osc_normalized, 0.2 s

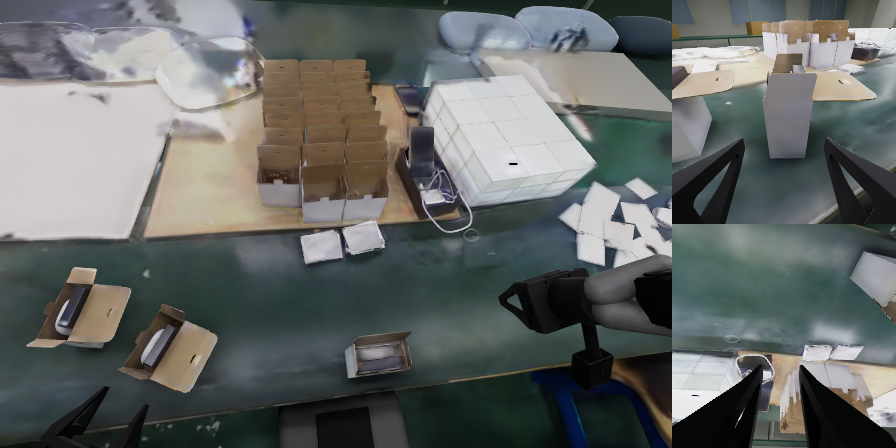R 336 -209 250, 29 4 -96, -17 99 -1, 35. L 260 447 79, 89 -44 -12, -44 -90 -1, 76. Camera 246 141 694, 48 -14 -87, -11 -99 10

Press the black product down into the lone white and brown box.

[0.000, 0.000, 0.000, 0.000, 0.000, 0.000, 0.20, -0.004, 0.000, -0.002, 0.000, 0.000, 0.000, -0.72]
